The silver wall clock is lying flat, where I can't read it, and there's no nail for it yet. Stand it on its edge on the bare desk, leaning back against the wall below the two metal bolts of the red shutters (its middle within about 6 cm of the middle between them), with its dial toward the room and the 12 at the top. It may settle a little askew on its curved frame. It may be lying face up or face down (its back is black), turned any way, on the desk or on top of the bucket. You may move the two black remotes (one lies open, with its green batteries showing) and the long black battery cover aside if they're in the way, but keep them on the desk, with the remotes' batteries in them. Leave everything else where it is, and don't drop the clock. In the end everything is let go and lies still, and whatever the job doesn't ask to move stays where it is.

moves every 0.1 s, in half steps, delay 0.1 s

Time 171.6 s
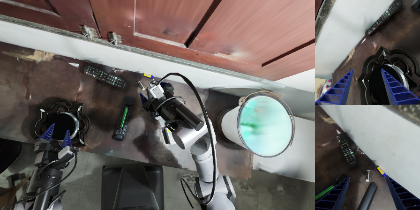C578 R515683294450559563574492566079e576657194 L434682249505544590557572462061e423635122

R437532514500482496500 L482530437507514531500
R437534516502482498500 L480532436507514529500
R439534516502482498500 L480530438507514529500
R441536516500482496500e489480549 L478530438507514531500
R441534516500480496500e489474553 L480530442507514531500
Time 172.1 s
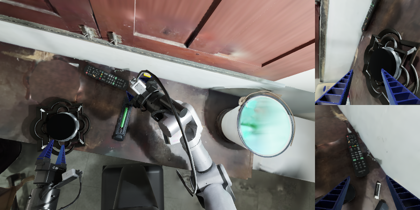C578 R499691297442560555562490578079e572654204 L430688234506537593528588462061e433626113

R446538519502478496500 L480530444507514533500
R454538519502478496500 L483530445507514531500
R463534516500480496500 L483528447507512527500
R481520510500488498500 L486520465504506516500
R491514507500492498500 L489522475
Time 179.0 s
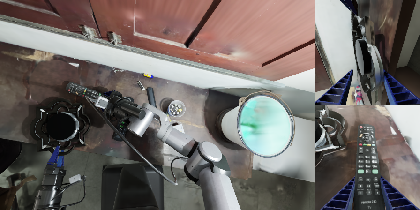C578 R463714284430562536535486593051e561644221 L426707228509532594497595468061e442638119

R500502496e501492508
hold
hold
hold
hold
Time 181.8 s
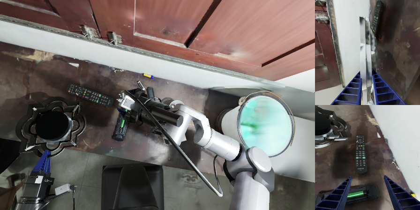C578 R490682278429561534538492592071e594632219 L427678228513534593505594465021e432616109

R561470490496502502500 L508466515489510469490
R561472490496502504500 L510466521491510467490
R561474492494502505500 L510468523491510469490
R561476492492502505500 L513468529489510469490
R562476494494504505500e541474464 L515466533489510469490
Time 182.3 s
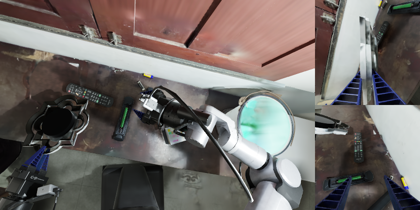C578 R507675276428560533540498591071e607623213 L429670233531537587530584454021e409605116

R536486494e522492476 L515466535491508469490
R510496495 L516468537491508467490
L514472537491510467490
L514472539491510469490
L514472539491510469490
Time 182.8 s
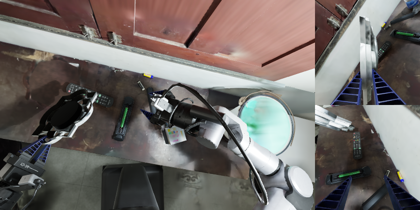C578 R513673276427560534542500591071e612620209 L433662242549533581550566443021e393599130

L516472539491510467490
L514476539489508467490
L514478537489508469490
L512478535491508469490
L511482531491508469490
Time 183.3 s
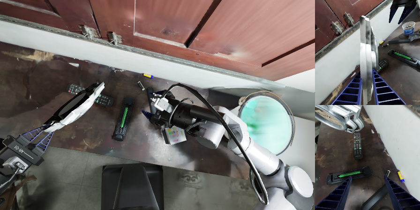C578 R513672275427560534542500591071e612620209 L437656251564524573561542433021e384598146

L506490520494504480490
L504490516496504482490
L506488516494506479490
L504490518494506480490e492504537
L501494512497502488490
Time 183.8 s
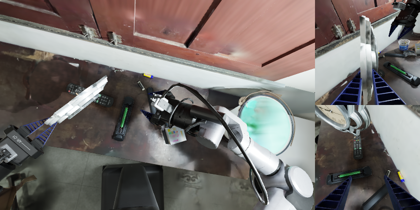C578 R513672275427560533542500591071e612620209 L439653256571514569565524428021e381600155

L503494510497502486490
L503492510494504482490
L501492512494504480490
L501492510496504484490
L501492508494506477490
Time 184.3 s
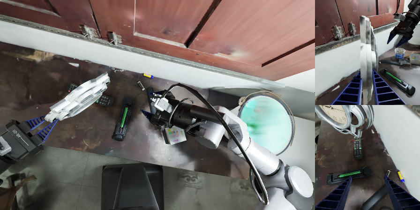C578 R513672275427560533542500591071e612620209 L440652258575507566565511425021e380603161

L503492508491506469490
L501498506494504482490
L498498502
L498496500
L500496500
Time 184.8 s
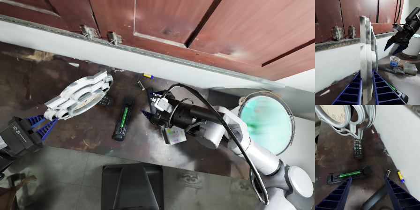C578 R513672275427560533542500591071e612620209 L441652259578500563563498422021e380607165

L500496500
L500496500
L500496500
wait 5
R497486494501490488485 L508502497502506502490
R497472486504480478485 L517504492505514506490
R488446481506478477491 L521508492505516508490
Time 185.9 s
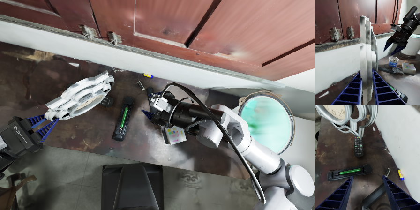C578 R513671274430564530538498593062e611618211 L442651259580499560560500420021e380607165

R485438471504480480500 L519508492505514506490
R484440476504482483500 L515508492504510504490
R485440475505486485500 L521508492502510504490
R485436473505486485500 L529510489503512506490
R483432472507484487500 L533510487505512506490
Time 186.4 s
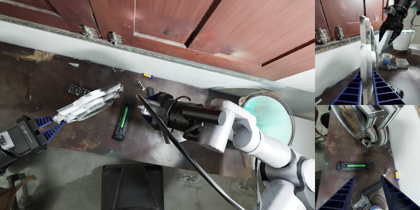C578 R511657268438575521522491597057e608608220 L448653256586501550550505414021e380608169

R483432472505486487500 L531510487504510504490
R483432470505486485500 L533510487502510504490
R481432472505486485500e464470538 L533510487503512506490
R479434470505484485500e458470538 L533510487503512506490
R477434470505484485500 L531510487502512504490
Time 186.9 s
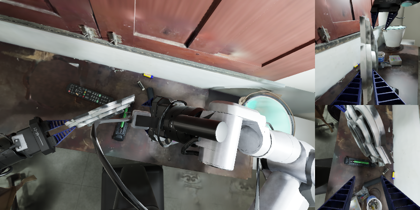C578 R507641259446583516508486599057e601598229 L456655253591504541540510409021e380610172

R479436472505486485500 L531510487504512504490
R477440470506482481500 L531510487505514506490
R473444469506478475500 L529508489505516506490
R472474477505476473500 L527506489505516506490
R475504488505476473500 L523508492505516508490
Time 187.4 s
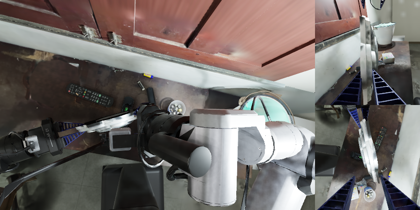C578 R502627251460591511488483598057e586586238 L463657249595507529528515405021e381612176

R478540498503486486500e463482510 L514506495502510504490
R479552506e490498503 L504502502
R490542505
R490534499
R488536501
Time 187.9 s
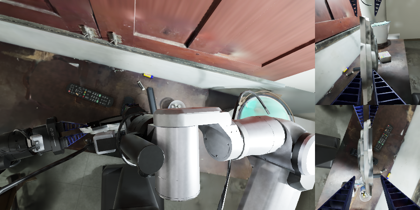C578 R497635252467594510479482596057e578584241 L466658248597509523522517404021e381612179

R490536499
R490528499
R494516499
R496514498
R494514501
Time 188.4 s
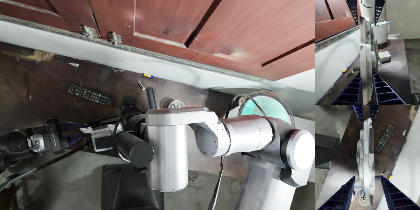C578 R495641252467594510478482596057e577587241 L466658248597509523522517404021e381612179

R494516499e494498501
R494514499
R496510500
R496510500
R496512500
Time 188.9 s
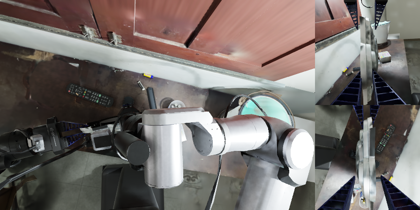C578 R494644252467594510478483596057e577588241 L466658248597509523522517404021e381612179

R498510500
R498504498
hold
hold
R498502500500500500460
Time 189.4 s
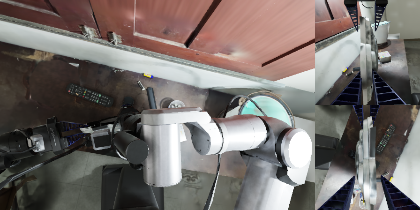C578 R494645252467594510478483596057e577588242 L466658248597509523522517404021e381612179

R498502500500500500460
R498502500502500500460
R500500500502500500476
R500500500500500500480
R500500500500500498480
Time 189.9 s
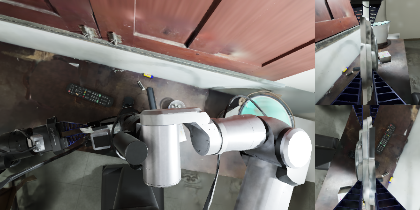C578 R493645252467594510479482596021e576588242 L466658248597509523521517404021e381612179

R500500500500500500480
hold
hold
hold
hold
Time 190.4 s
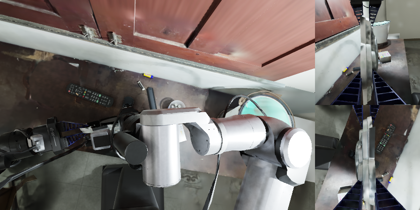C578 R493645252467594510479482596021e576588242 L466658248597509523521517404021e381612179

L500500500500500500536
L500500500500500500536
L500500498502500502528
L500502498502500502508
L498504498
L498504500
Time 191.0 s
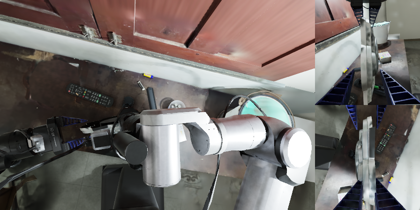C578 R493646252467594510478482596021e577589241 L466658248597508523522518404055e381612179

hold
R498498500489506509490 L473500495
R496496500478512518490 L450496487
R499496506478514520490 L434494486
R498494504482512518490 L432494485
R498494504483510516490 L430494487
R495492507480512520490 L445490493487496491500
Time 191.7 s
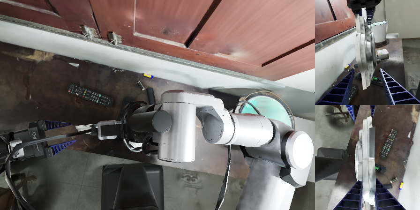C578 R493645252454589498489496599021e583594239 L452657245597509523521518404055e380608176

R495490509476514522490 L458484502476492484500
R495488511474516523490 L466484503474490480500
R493486511474516525490 L468484503474492480500
R493484511474516525490 L470486501472492481500
R493484513474516525490 L472486503474492478500
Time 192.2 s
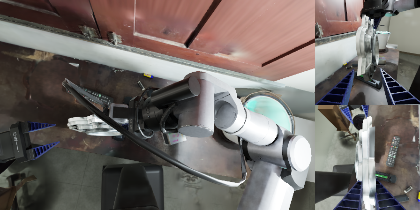C578 R491642253436576487499517599021e590601236 L442652245596500529528494404055e380607176

R491484513474514525490 L474488499474494478500
R493484513474514523490 L474488501474494478500
R491484513474516523490 L476486502474496478500
R491482513474516525490e504546483 L478488500476496478500
R493482511474514525490e504550481 L480486502476496478500
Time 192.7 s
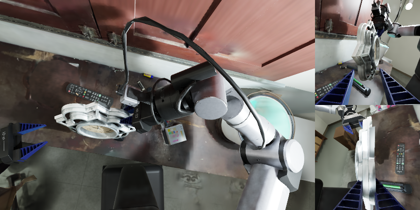C578 R489638256420557481506540592021e593609232 L435649245593489535529465411055e380609175

R493482509472514525490 L482486502474496476500
R491484511472514525490 L484486502476496476500
R493486511474514525490 L486486503476498476500
R495486511474516525490 L488484503476498476500
R495486509474516525490 L492482505478498476500e503514488
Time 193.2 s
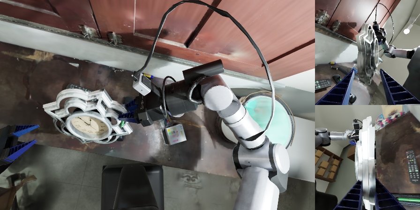C578 R488634259408533481506562579021e594620227 L431645246589479541521439424055e381611175

R495488507472514525490 L496480504478500476500e503514486
R495490507472514525490 L499478508478500476500
R497492506474514525490 L501474512477500474500
R498494502474514525490 L503474512477500474500
R500496500485508514490 L528476521486500485500
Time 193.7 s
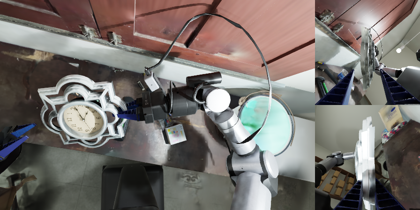C578 R486632260401509489500579561021e595630220 L430639248583469547505421439055e381613173

R500496498496502504490 L547480526
R500494498 L536482517e501508494
R500496498 L528484515e503512492
R498496498 L528486517
R498496500 L530484515
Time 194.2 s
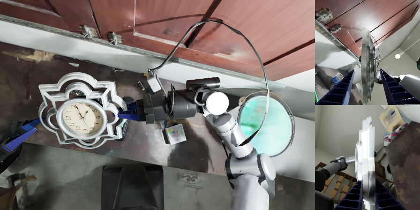C578 R487632260400505491499581558021e595633217 L438635253581469549503418443055e381613172

L523486512
L513490507
L511494507
L511494509
L511492507
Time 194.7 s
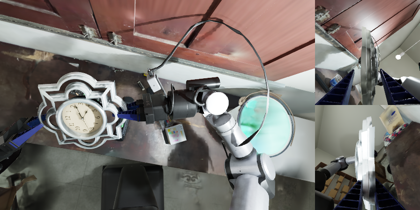C578 R486631260400504491498581558021e595633217 L442634256582469549503418443055e381613173

L511492505
L511492505e504512496
L511492507e504512496
L509494505
L506496501
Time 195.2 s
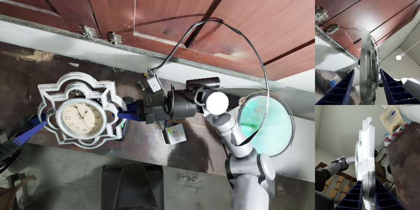C578 R486631260400504491498581558021e595633218 L445632257581468549503418443055e382615173

L504498502
hold
hold
hold
hold
L500500500500500500460
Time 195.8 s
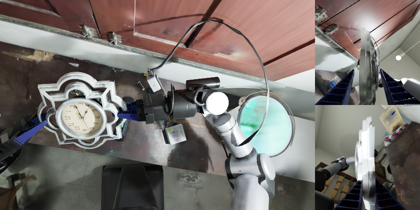C578 R486631260400504491498581558021e595633218 L445632258581468548502418442055e382615173

L500500500500500500460
L500500500500500500460
L500500500500500500479
L500500500500500500480
L500500500500500500480
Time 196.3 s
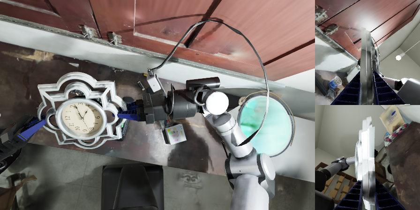C578 R486631260400504491498582558021e595633218 L445632258581468548502418442021e382615173

L500500500500500500480
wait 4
R500500500500500500536
R500500500500500500536
R500500500500500500528
R500502498498500500509
hold
hold
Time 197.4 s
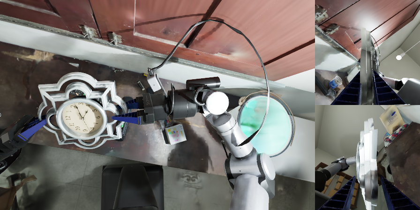C578 R486631261400504491498581558056e596633217 L445632258582468549503418443021e382615173

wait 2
R526500501 L500498500502502502490
R551498503 L502498500504502504490
R567500511 L504500500507504509490
R571500511 L504502500508506515490
R574498513 L502500502510506515490
R555498511511498493500 L511502505514510523490
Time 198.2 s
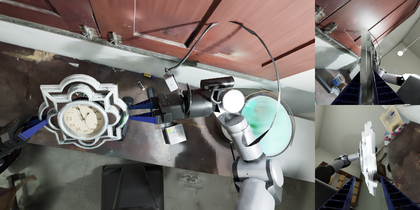C578 R500630261401503490497582557056e601630214 L446632258585472544506421439021e381613175

R537502510523494486500 L517502508517514528490
R529498511526492483500 L521502512519514530490
R531498513526494483500 L525504514519512532490
R532498515526494483500e502478516 L532504517519512532490
R530498515524492484500e500478516 L536504517519514530490
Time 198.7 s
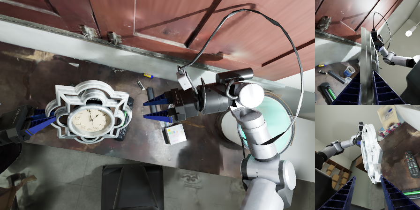C578 R510631263403518487503569572056e604624216 L451634260595490531517435426021e381609182

R528496517525492485500 L540504518519514530490
R530500519526494483500 L540502520519514530490
R528502519526494481500 L542502522519514530490
R526500520524492484500 L545504524519514530490
R524502520524492484500 L546502522519514530490
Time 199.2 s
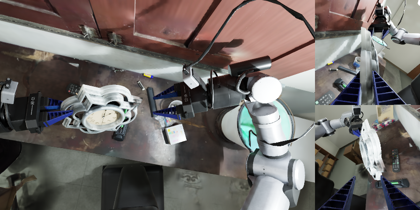C578 R517631267408536486506550586056e605617220 L462636264597513518522454414021e382605191

R524506520524492484500 L546500522519514530490
R520506518524492484500 L544502522519514530490
R518508518524492484500 L545500524521514528490
R514510517526492481500 L542502522521514528490
R510510515524492482500 L540500520521514530490
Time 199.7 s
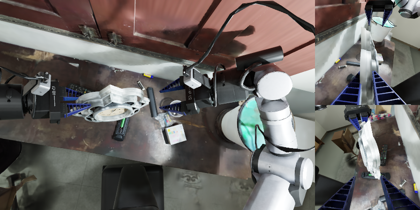C578 R522634272415552490506528596056e604612223 L473637269592537510520476405021e386600202

R503512514524492484500 L536500519521512530490
R501516512526492483500 L532498519521514528490
R497518510526490483500 L526500516519514530490
R493518509524490484500e493504507 L521500514519512530490
R487520507524492484500e490510505 L515498509521514530490
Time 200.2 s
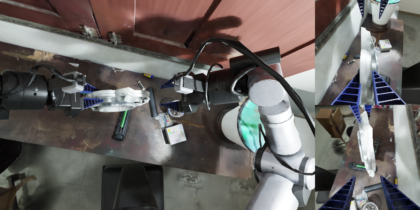C578 R523638275425566497501505600056e604609224 L481639273579560508512497401021e392595212

R480520504525492485500 L511498507519516530490
R468534503515494490500 L507496505512508517490
R460544500 L504496504
R470532499 L496500504
R478524500 L497498506
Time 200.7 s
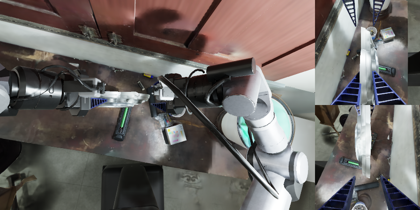C578 R516646276431572503496491600056e601612226 L483639273570571508503508400021e395591217

R478526500 L497498506
R478526498 L499498506
R482520500 L498500504
R490512501
R494510503
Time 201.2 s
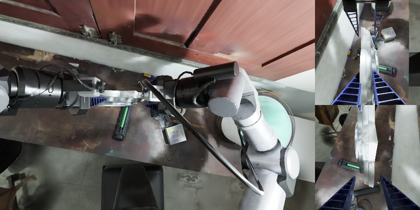C578 R510651276431572503496491600056e598615227 L483639274570571509504508400021e395591217

R492512503
R492512501
R494510501
R494510503
R494510503
